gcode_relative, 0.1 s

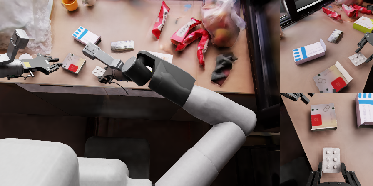R 419 4 35, 28 54 -79, 88 -47 -1, 41. L 447 190 63, 48 -60 -64, -79 -62 -1, 21. Camera 109 -156 758, 31 1 -95, 5 -100 1

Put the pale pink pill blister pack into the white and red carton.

T1 G91 G1 X1.9 Y7.5 Z-2.8 A0.1 B-0.4 C0.9 S37.8
T2 G91 G1 X0.0 Y0.0 Z0.0 A0.0 B0.0 C0.0 S20.2
